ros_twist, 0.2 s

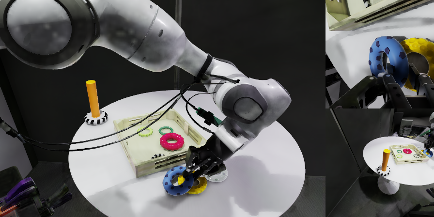R 564 -195 44, -43 40 -81, 67 -45 -59, 29. Camera 183 -484 522, 60 64 -47, 73 -68 0

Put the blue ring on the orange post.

twist: {linear: {x: -0.003, y: 0.016, z: 0.070}, angular: {x: 0.02, y: 0.00, z: -0.04}}
gripper: {position: 0.007}
